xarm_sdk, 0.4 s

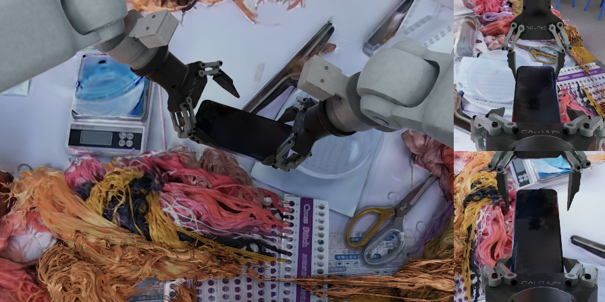R 492 3 144, 10 46 -88, 98 -21 0, 82. L 511 80 162, -14 -67 -73, -98 21 -1, 100. Camera 116 27 942, 40 6 -91, 14 -99 0
right.set_servo_cartesian([492.4, 3.1, 143.8, -179.7, -27.9, 77.7])
right.set_gripper_position(693)
left.set_servo_cartesian([510.6, 80.3, 162.1, -179.2, -43.2, -102.6])
left.set_gripper_position(839)

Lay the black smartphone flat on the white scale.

right.set_servo_cartesian([492.4, 2.9, 143.6, -179.7, -27.9, 77.7])
right.set_gripper_position(344)
left.set_servo_cartesian([506.8, 70.6, 148.7, -179.3, -43.1, -102.9])
left.set_gripper_position(850)
